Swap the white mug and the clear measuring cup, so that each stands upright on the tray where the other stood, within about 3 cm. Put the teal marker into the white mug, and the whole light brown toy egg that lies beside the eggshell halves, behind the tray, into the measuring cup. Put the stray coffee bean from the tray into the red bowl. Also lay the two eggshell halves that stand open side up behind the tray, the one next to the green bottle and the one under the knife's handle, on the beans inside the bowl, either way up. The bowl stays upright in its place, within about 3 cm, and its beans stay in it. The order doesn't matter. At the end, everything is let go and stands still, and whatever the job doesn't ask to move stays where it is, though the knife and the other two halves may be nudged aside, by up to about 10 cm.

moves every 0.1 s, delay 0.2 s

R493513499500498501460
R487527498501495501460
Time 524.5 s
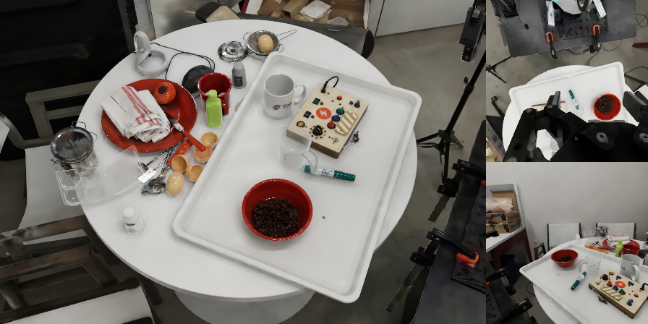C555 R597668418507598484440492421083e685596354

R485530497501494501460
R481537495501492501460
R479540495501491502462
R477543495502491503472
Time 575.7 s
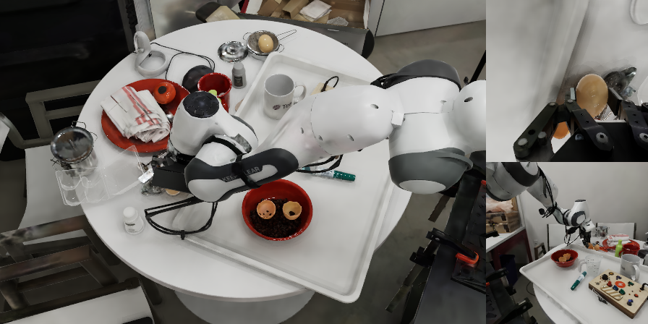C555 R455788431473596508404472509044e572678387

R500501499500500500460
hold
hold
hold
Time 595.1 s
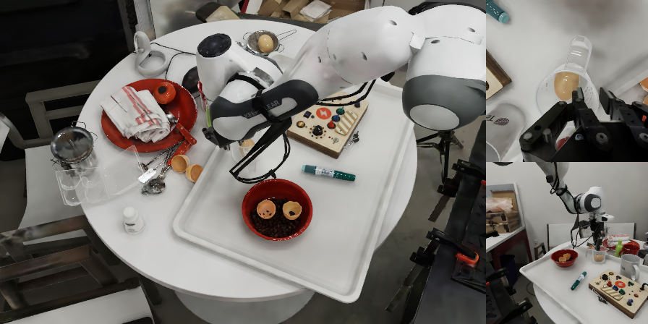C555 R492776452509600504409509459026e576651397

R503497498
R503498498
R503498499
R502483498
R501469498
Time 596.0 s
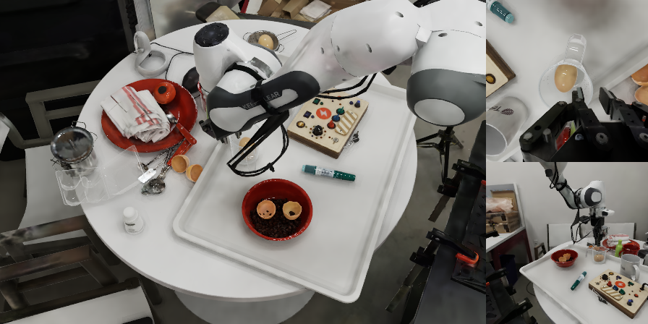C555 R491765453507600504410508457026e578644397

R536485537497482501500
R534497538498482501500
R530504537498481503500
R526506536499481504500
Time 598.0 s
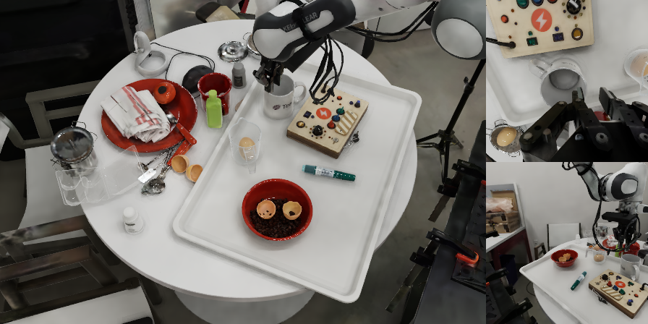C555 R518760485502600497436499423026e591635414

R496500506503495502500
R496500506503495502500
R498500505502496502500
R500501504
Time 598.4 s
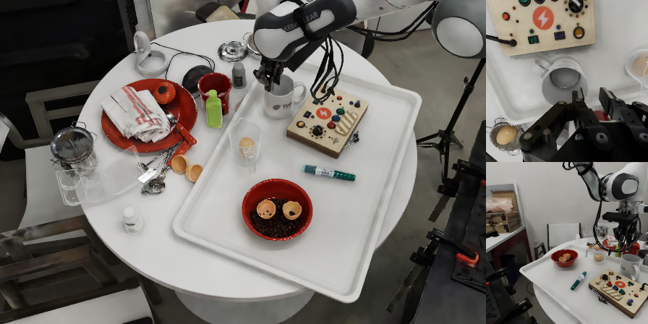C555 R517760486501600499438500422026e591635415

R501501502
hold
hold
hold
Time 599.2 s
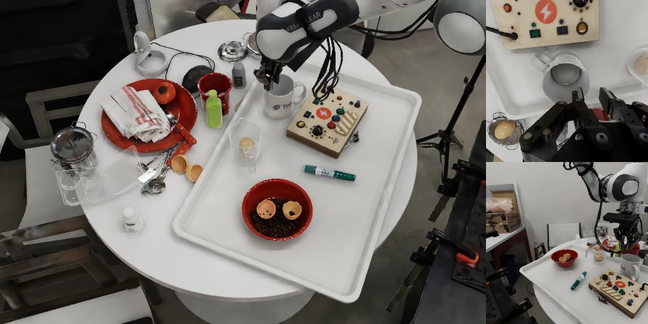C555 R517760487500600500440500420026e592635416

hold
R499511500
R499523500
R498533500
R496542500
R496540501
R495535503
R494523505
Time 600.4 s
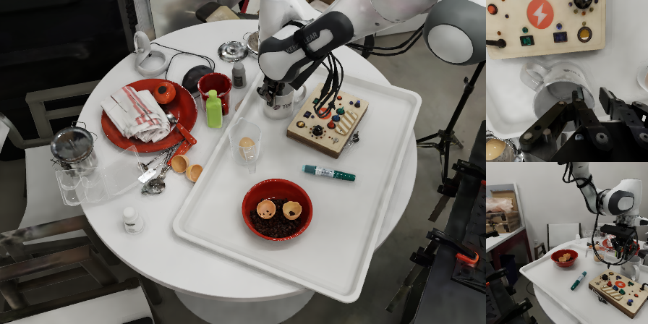C555 R519773484501600500440501420026e590641417

R493506505499501501474
R495506503499501501478
R497504501499501500488
R499502500499501500495
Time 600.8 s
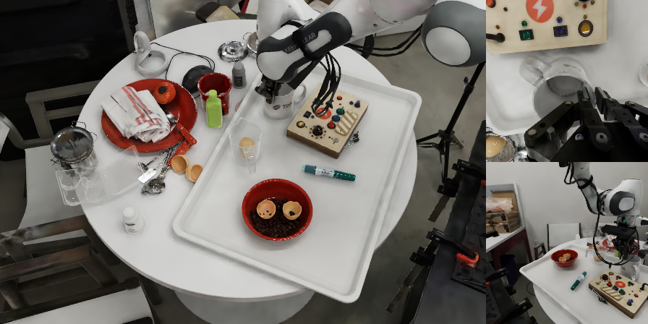C555 R517774486500600500440500420005e589642418

R501502498499501500495
R501502498499501500495
R502502497
R501502497
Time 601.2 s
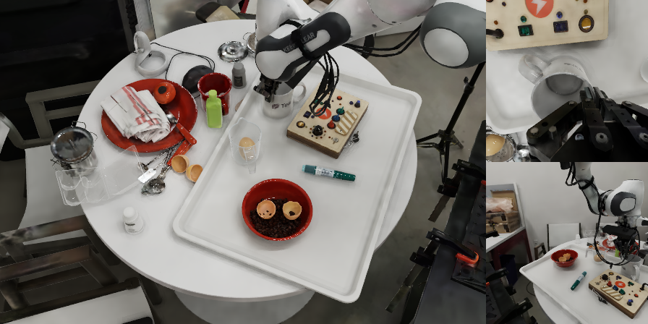C555 R516774487500600500440500420005e589643418

R501502497
R502502497
R502489496499502499495
R502475494
R504458480499505499495
R505442467500507499495
R508431450501509499495
R511439456501507499495
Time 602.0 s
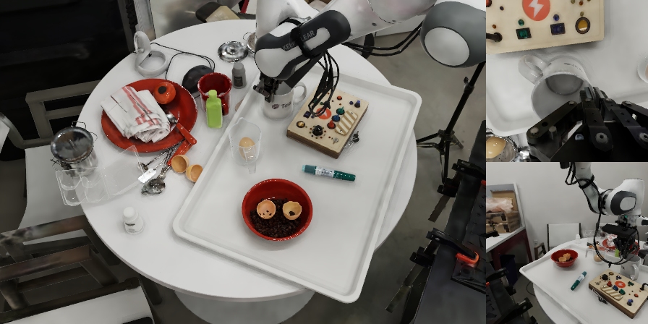C555 R516771485499600499437499422005e590640416

R517440449501507499495
R522442445501508499495
R524441440501510499495
R521451453502507500495
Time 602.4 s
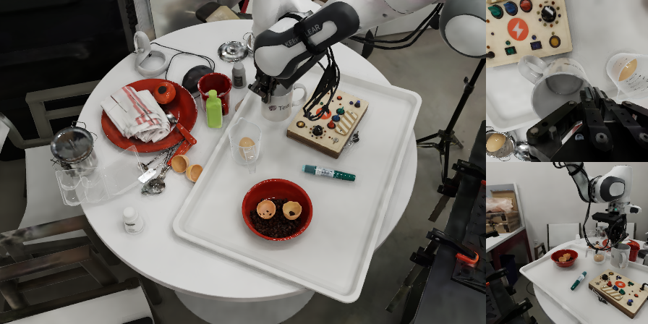C555 R515758471500600498432499427005e592628409

R520454457502506500495
R520458461503506500495
R520459460503507501495
R517480467503507501495
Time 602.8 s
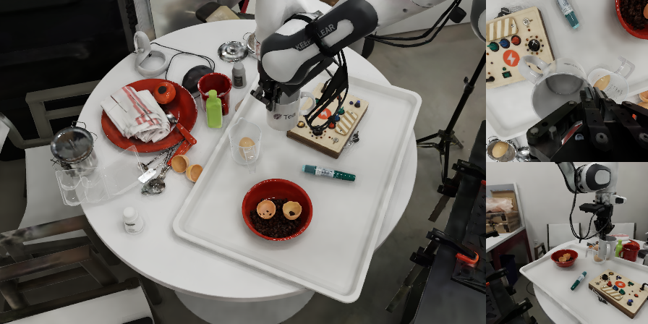C555 R517749457501600497427499432005e595617401

R515500475504506501495
R514519485504506501495
R511532495504506501495
R507537501503507502495
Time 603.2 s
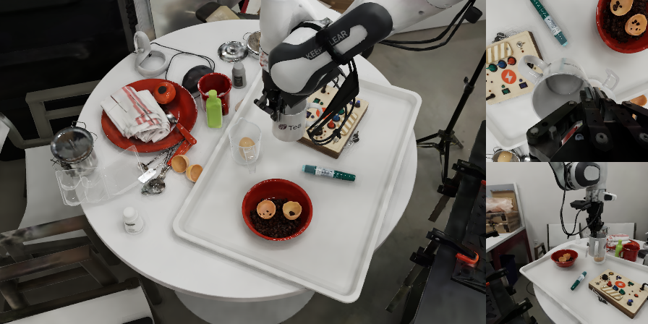C555 R519748448501600497423499437005e597613397

R502536504503506502495
R499526504503505502495
R495518505503504502495
R492511506502504503495
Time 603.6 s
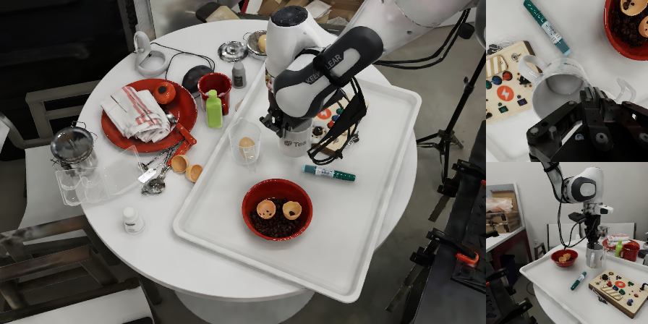C555 R523762447503600498419501441005e593618398

R491507506502503503495
R491505506502503503495
R492503506502502503495
R492501506502502503495
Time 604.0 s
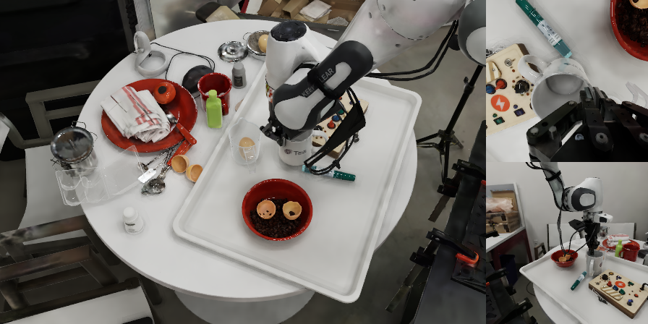C555 R523770448503600498417501444005e589624399

R493499505502501503495
R493498505502501503495
R493498504502501503495
R493498504502501503495
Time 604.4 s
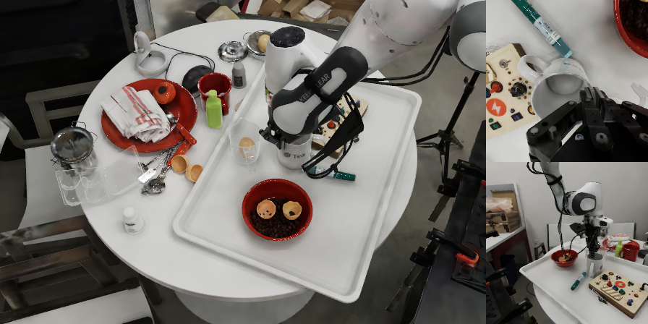C555 R523774448503600498416501445005e588626400

R494498503502501503495
R495498503502500503495
R496498503502500503495
R496498503
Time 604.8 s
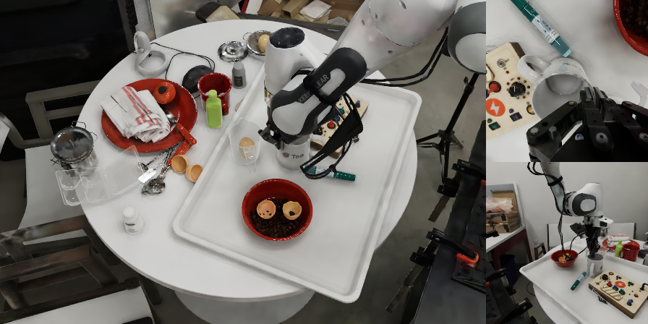C555 R522774448502600498416501446005e587627400

R496498502
R497498502
R498498501
R499498501
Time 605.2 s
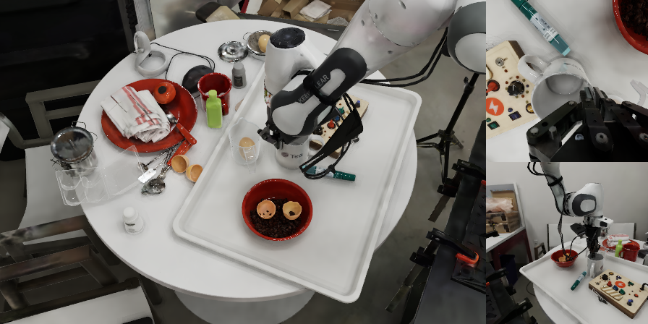C555 R521774449501600499416500446005e587627400

R500498501
R501497500
R502497500
R502497499
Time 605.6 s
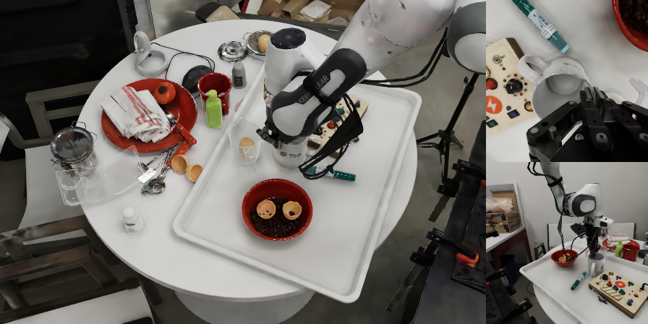C555 R521774449500600500416500446005e587627400

R502497499
R502497499500500500521
R502497499500500499521
R502497499500500499519
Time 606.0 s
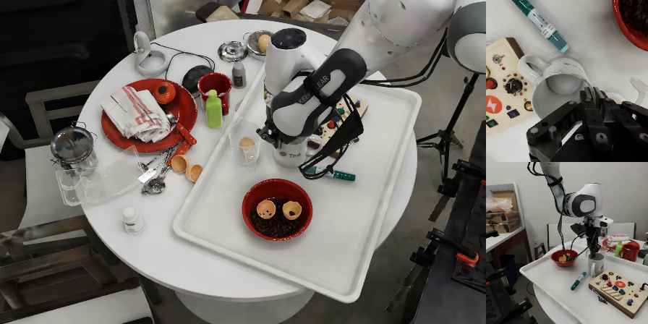C555 R521774449500600500416500446006e587627400

R501497499500500499509
R501497499
R501497499
R501498499
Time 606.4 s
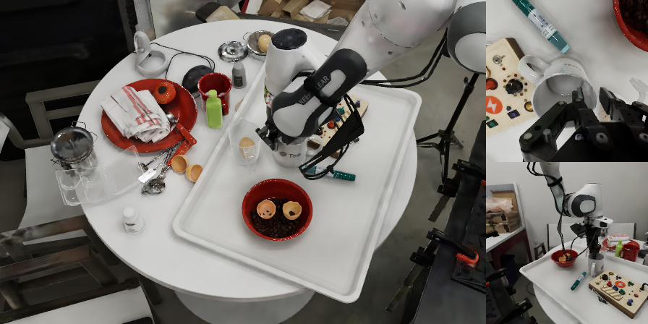C555 R521774449500600500416500446026e588627400

R502498499
R502499499
hold
hold
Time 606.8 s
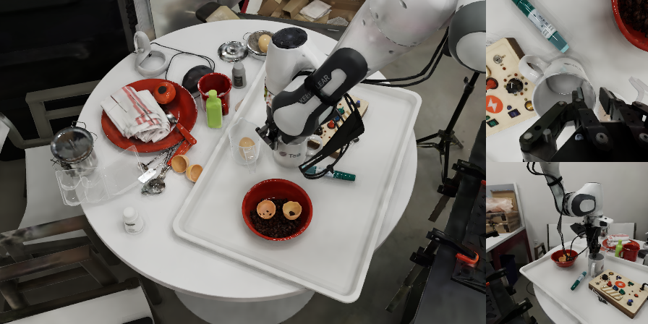C555 R521773449499600500416500446026e588626400

R501485500500499499500
R500469501500498500500
R491464511498491502500
R484465519497485503500
R486477520497485503500
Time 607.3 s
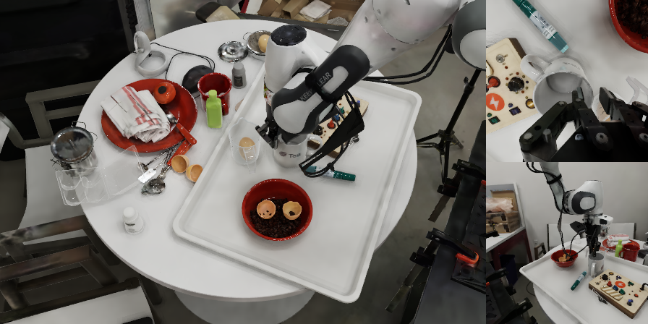C555 R520770449500600500416500445026e589625400

R482489524496485503500
R480499523496485503500
R478504522496485503500
R477507522497486503500
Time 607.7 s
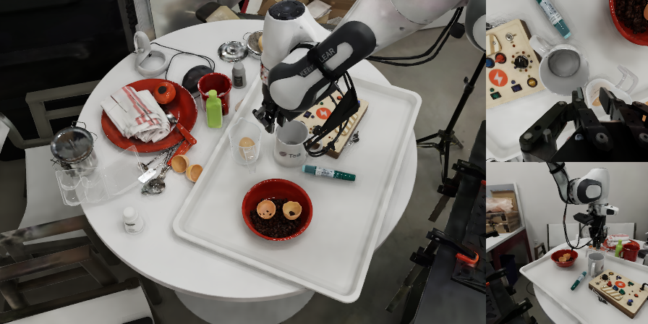C555 R517761454498600498423497436026e592621402

R479510518498488503500
R481511516498490503500
R482510514498491502500
R483509514498491502500
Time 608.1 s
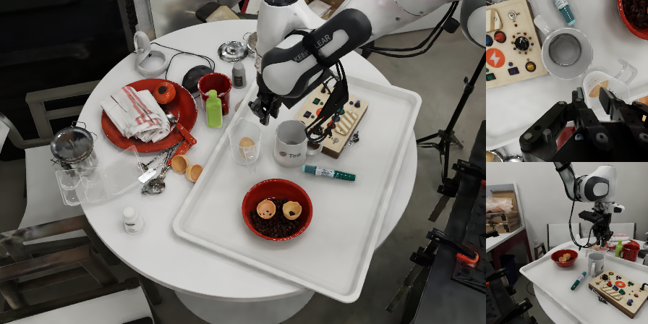C555 R513759458496600495431494428026e593624406

R483508514498492502500
R484509515498492503500
R484509515498492503500
R487509512498493502500
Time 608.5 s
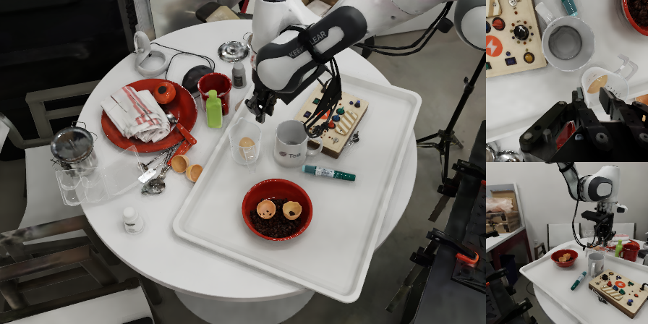C555 R511759460496600494435493424026e592626408

R489509510499495502500
R490509508499496502500
R491509506499497502500
R492509506499497502500
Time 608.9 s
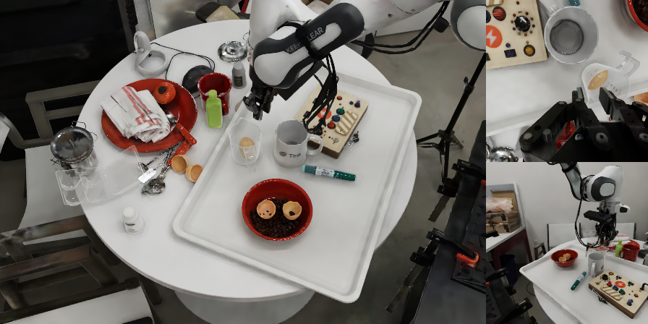C555 R510759462496600493437492423026e592627409

R492509507499497502500
R494508506499497501500
R495506505
R497503502
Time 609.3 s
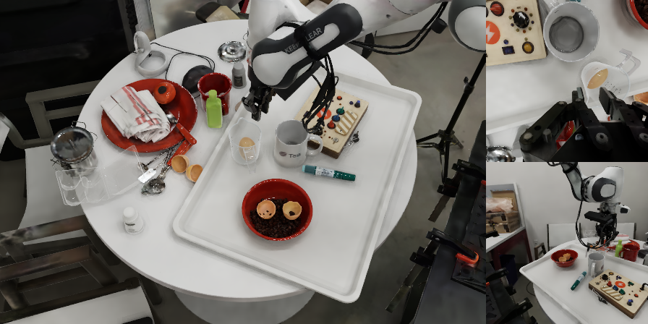C555 R509761463495600493439491421026e592628410

R498500500
R499498498
R500498498
R501498498
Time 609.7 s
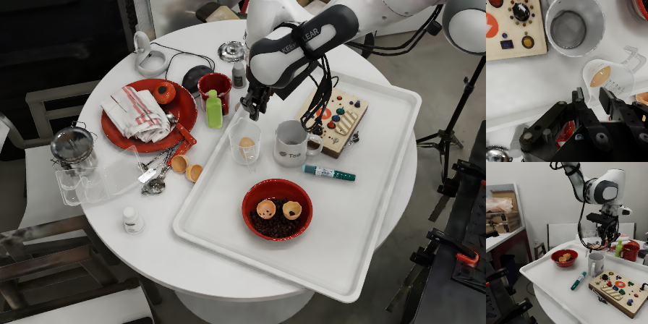C555 R507762464495600492440490421026e591631412

R502498499
R502499499
R502499499
R502499499
R502499499
R502499499
R502499499
R502499499
R502499499
R502499499
R502499499
R502498499
R501498499
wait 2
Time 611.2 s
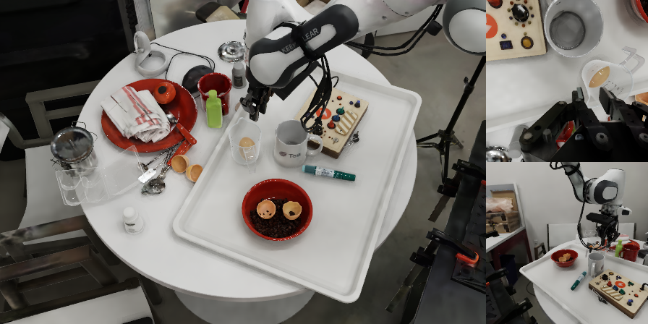C555 R508762463495600492440490421026e591631411

hold
hold
hold
hold
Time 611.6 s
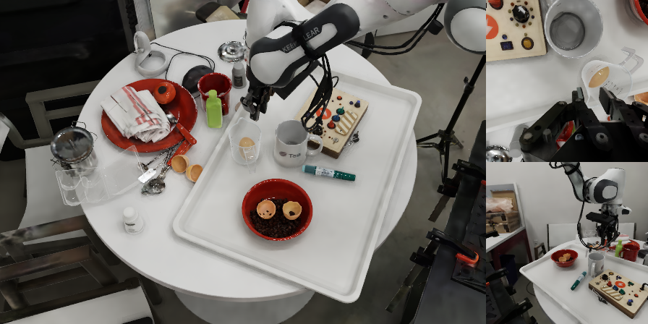C555 R508762463495600492440490421026e591631411

R497512500
R494523500
R492534499
R489542500
R487541503
R486536505502501502500
R486525506502501503500
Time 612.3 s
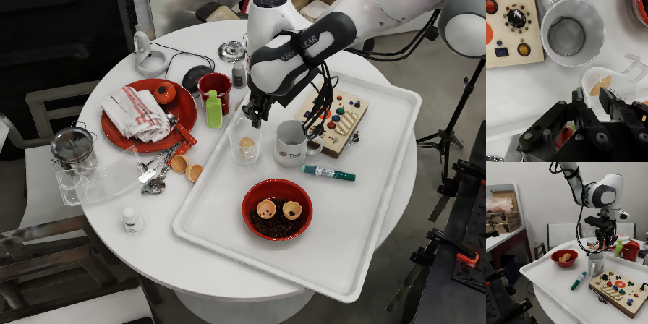C555 R509769461497600491440491420026e589634412

R487516507502501503500
R487509507501501503500
R488506506501501503500
R488506506501501502474
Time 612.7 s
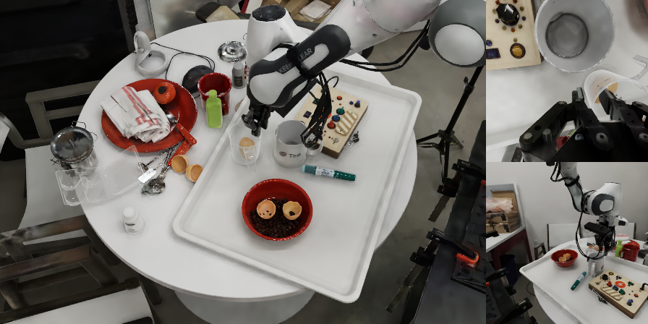C555 R509774461497600491440491420026e588638412

R489507505501501502474
R491508505501501502478
R493507503500501502488
R496505501
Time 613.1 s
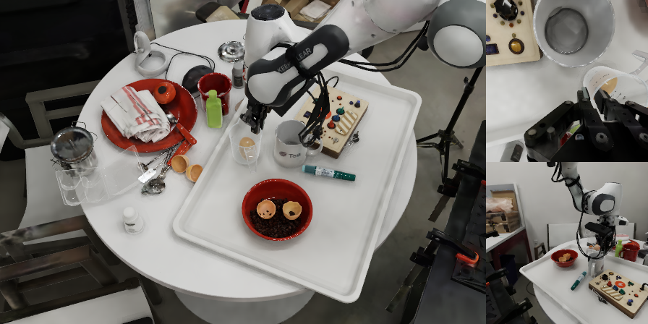C555 R507774462496600492440491420008e588638412

R498505500
R499505499
R500505499
R501505499
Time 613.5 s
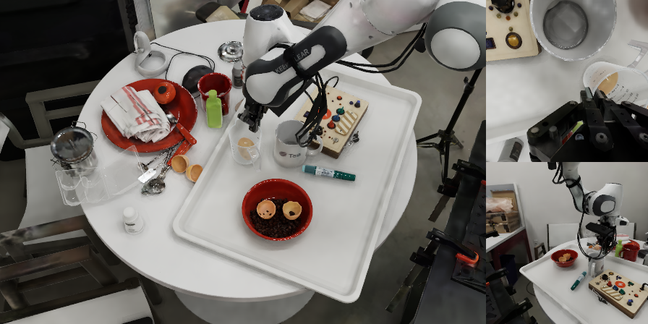C555 R506774463494600492440490421003e587640413

R501505499
R501505499
R501490499500501500497
R502475500500503500497
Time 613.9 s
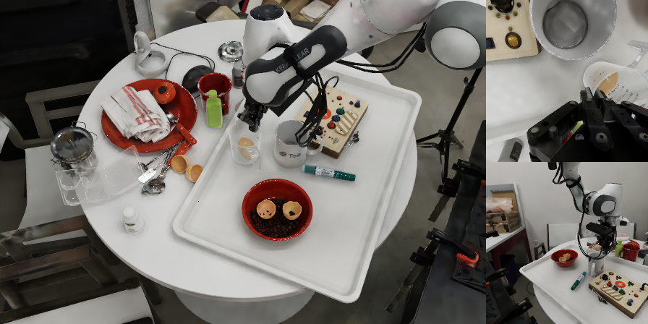C555 R505774463494600492440490421003e588639413

R508454508500506500497
R515434516500508499497
R529426530500510499497
R532440522498507498497
R542446527498508497497
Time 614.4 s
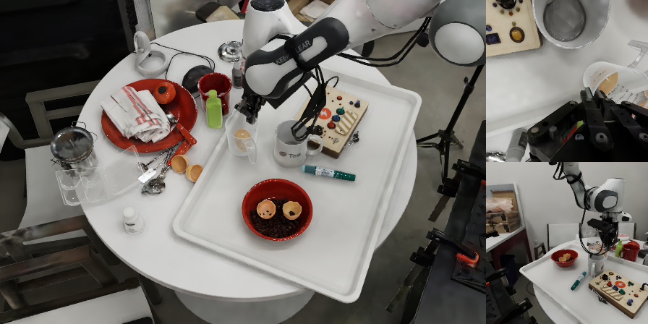C555 R504765469491599495435490425003e590636413

R544461525497507497497
R545470527497507497497
R544474528497507497497
R537478519497504497497
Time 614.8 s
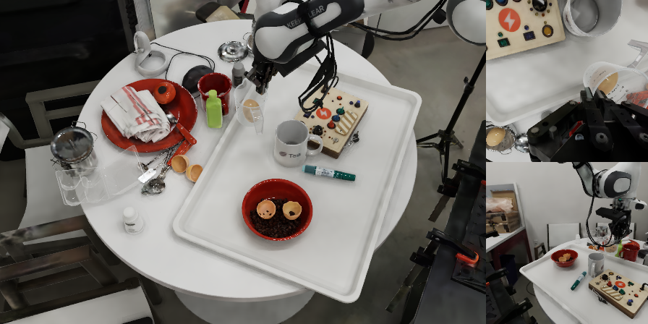C555 R511755479491599495429490430003e594629415

R535486518497504497497
R533492519497504498497
R535497524498504498497
R529498518498502498497
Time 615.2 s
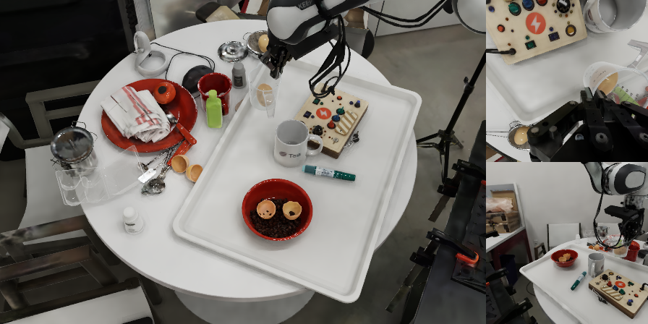C555 R521753489491600495423490436003e598628419

R525510515498502498497
R519521512498503499497
R515529512498503499497
R511525512
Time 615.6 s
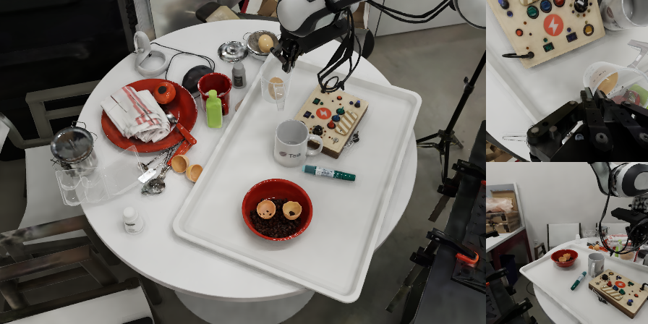C555 R528757495492600495420490441003e599630422

R507523511500502500497
R504519508
R502515506501501500497
R501511505500501500497
